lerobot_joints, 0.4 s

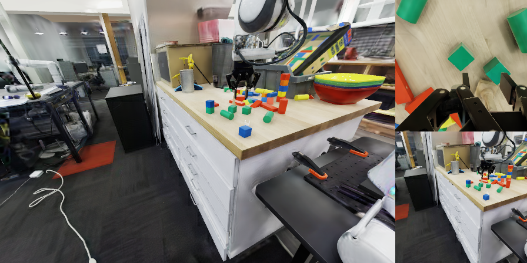R joints 2 2 11 -138 -2 142 40, 485 113 80, 2 -1 -100, 45 89 0, 43. Camera -9 534 249, 81 -34 -47, -41 -91 -6
{"j1.pos": 2.0, "j2.pos": 1.9, "j3.pos": 11.5, "j4.pos": -137.6, "j5.pos": -1.8, "j6.pos": 141.6, "j7.pos": 40.2, "grip.pos": 49}

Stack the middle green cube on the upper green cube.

{"j1.pos": 4.1, "j2.pos": 7.0, "j3.pos": 10.3, "j4.pos": -130.9, "j5.pos": -2.4, "j6.pos": 138.0, "j7.pos": 79.5, "grip.pos": 52}
